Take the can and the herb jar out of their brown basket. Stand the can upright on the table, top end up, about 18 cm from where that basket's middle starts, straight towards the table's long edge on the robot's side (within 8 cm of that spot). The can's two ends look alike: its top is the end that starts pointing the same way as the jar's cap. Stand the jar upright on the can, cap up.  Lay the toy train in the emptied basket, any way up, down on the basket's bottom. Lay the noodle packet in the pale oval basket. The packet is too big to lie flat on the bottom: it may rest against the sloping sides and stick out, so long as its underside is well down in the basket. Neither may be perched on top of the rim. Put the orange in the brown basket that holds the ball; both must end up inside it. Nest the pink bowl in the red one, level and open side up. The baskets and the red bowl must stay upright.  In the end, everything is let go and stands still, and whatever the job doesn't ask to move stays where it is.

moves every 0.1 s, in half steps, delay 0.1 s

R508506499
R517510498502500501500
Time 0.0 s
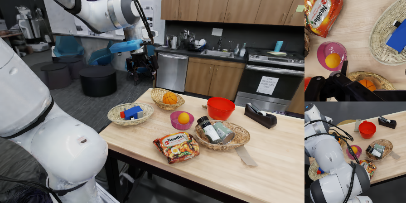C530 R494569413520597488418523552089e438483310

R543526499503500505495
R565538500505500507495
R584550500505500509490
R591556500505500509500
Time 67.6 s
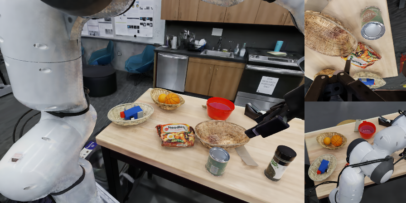C530 R572570338465585538428501431082e480489316

R584410502477504486500
R595438501478504489500
R590464502482504493500
R594504503484504494494
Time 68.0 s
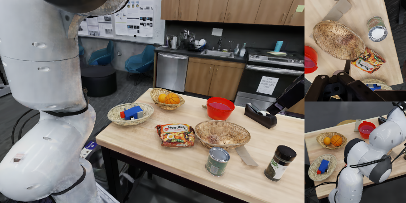C530 R582554337476593528425501434082e479488318

R600534502482504493494
R592544502485502493500
R584564505485502490500
R576576506485504490500
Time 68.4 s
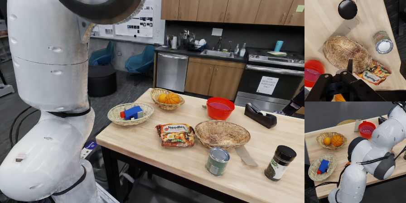C530 R593556337482596520423499436076e485491319

R569586505483504489500
R557596506483504489500
R547604506483504489500
R539602504485506490500
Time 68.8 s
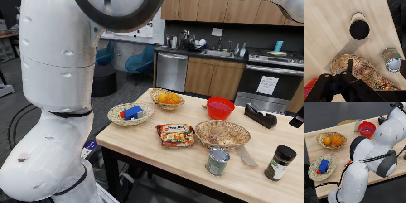C530 R602567337490599512422500438076e489493320

R527582502488504493500
R520570501490504494500
R516560500491504495500
R514556499491502495500
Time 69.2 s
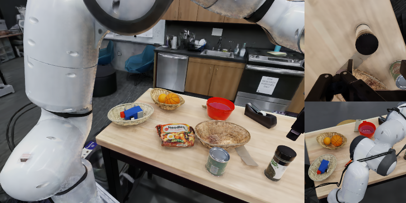C530 R606578337495600506421500439076e491494321

R513552500493502496500
R511546499494502498500
R511542499
R511534499496502499500
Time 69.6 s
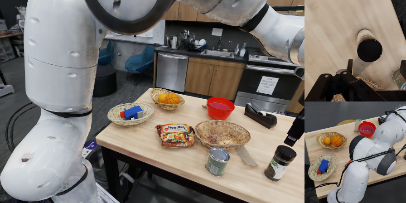C530 R607583338498600503420500440076e491494322

R510532498
R508534499496502499500
R507536501
R507534501496502499500
